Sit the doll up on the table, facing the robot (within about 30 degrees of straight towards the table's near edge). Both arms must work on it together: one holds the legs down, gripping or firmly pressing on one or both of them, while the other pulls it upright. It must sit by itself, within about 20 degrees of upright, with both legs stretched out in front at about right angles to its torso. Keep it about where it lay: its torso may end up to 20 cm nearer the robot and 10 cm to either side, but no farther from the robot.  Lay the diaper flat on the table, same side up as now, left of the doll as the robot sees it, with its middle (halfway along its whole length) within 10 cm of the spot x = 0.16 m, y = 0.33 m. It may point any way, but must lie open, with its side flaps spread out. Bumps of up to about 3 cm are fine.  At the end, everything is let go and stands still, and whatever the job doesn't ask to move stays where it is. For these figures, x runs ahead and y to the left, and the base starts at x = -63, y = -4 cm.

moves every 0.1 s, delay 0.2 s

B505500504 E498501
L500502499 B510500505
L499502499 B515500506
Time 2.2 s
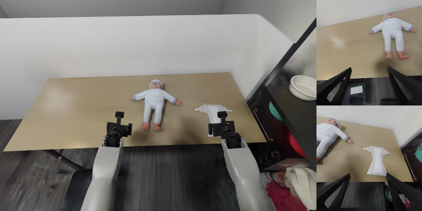C551 R588678361510559580598483501089e578650210 L443682363494563577599514497089e448650213 E500551

B518500507
B519500507
B519500507
B519500507
B520500507
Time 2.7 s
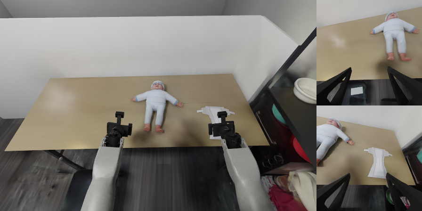C551 R588682362509559580598483502089e580653210 L444686362492563577599514498089e451653211 E500551

B520500507
B520500507
B520500507
B520500507
B519500507
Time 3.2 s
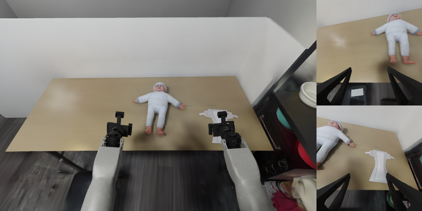C551 R588678365509559580598483502089e580649213 L444682365492563577599514498089e451650214 E500551

B519500507
B519500507
B520500507
B520500507
B520500507
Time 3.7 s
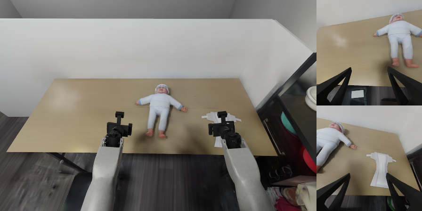C551 R589681365508559580598483503089e583653213 L445685364492563577599514499089e453653214 E500551

B520501507
B520501507
B520501507
B520501507
B520501507
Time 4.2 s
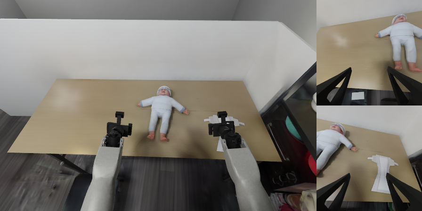C551 R587681365509559580598483502089e580652212 L443685365492563577599514498089e450652214 E500551

B519501507
B519501507
B519501507
B520501507
B520501507
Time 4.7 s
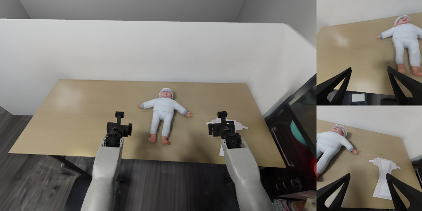C551 R590680361508559580598483503089e583652209 L446684361492563577599514499089e454652210 E500551

B520501507
B520501507
B520501508
B520500507
B520500507
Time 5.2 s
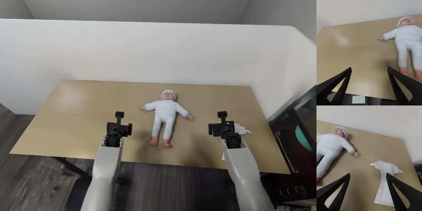C551 R592682365508559580598483503089e586653213 L448686364492563577599514499089e456653214 E500551

B520500507
B520501507
B520501507
B519501507
B519501507
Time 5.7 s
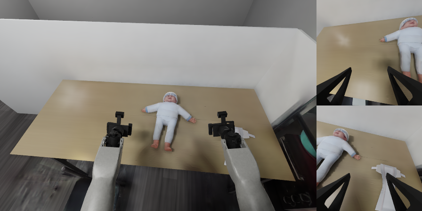C551 R588681361508559580598483503089e580652209 L443685361492563577599514498089e451652210 E500551

B519501507
B520501507
B520501507
B520501507
B520501507
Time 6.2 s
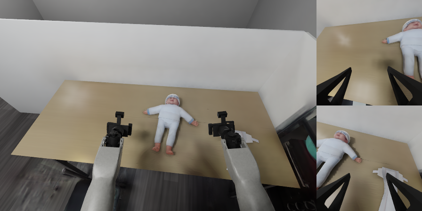C551 R593683362508559580598483503089e586655210 L449687361492563577599514499089e457655210 E500551

B520501507
B520501507
B520500507
B520500507
B520500507
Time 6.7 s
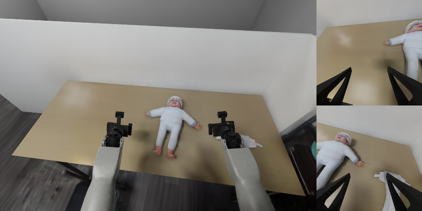C552 R587682359508559580598483503089e580654207 L443686359492563577599514499089e450654208 E500551

B520501507
B520501508
B520501508
B520501507
B520501507
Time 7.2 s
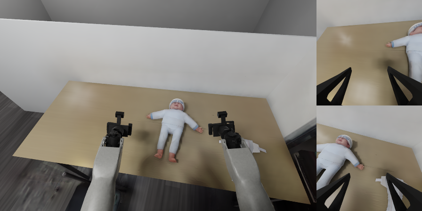C551 R584683363508559580598483503089e578654210 L440687362492563577599514499089e448654211 E500551

B520501507
B519501507
B519500507
B519500507
B520500507
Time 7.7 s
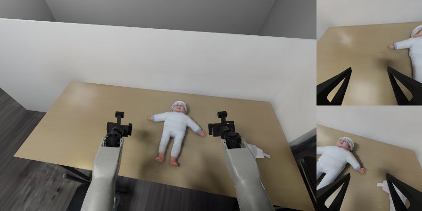C551 R589678366508559580598483503089e582649214 L445682365492563577599514499089e453649215 E500551

B520501507
B520501507
B520501507
B520501507
B520501507
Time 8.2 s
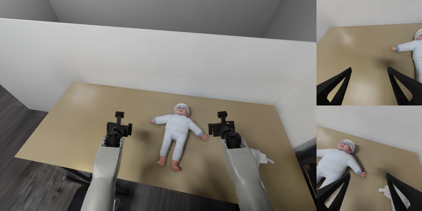C551 R589681363508559580598483503089e581652211 L444685363492563577599514499089e452652212 E500551

B520500507
B520500507
B520500507
B520501507
B520501507
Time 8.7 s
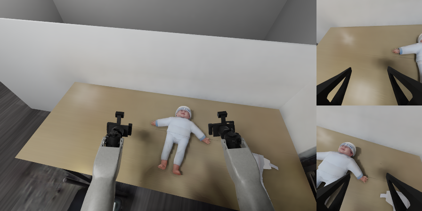C551 R585681362509559580598483502089e577653210 L441685362492563577599514498089e448653211 E500551

B520501507
B520501507
B520500507
B520500507
B520500507
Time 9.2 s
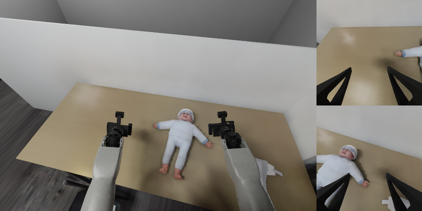C552 R591683363507559580598483504089e586655211 L447687360491563577599514500089e457655209 E500551

B520501507
B520501507
B520501507
B520501507
B520500508
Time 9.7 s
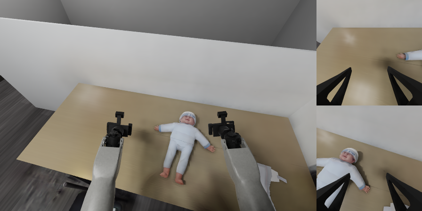C551 R586679364509559580598483502089e578651212 L441683364492563577599514498089e449651213 E500551

B520500507
B520500507
B515501505
B510501503
B505501502
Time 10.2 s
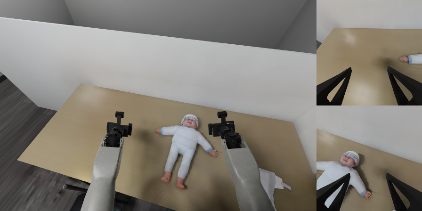C551 R590681363509559580598483502089e582653210 L446686363492563577599514498089e453653212 E500551

hold
hold
E500575
E500575
E500529
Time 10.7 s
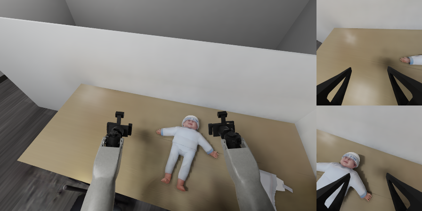C551 R591681361509559580598483502089e583652209 L447685362493563577599514498089e453653211 E500554

hold
hold
R508506488498501501500
R516512477496502501500
R519515472495502501500
R518516471495501501494
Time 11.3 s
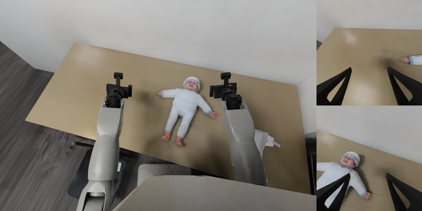C566 R593681356510561579599483501089e583650204 L446683359493563577599514498089e453651209 E500566

R518514471496501502494
R517513474496501501500
R518515472495502501500
R518515471495502502500
R516512474496501502500
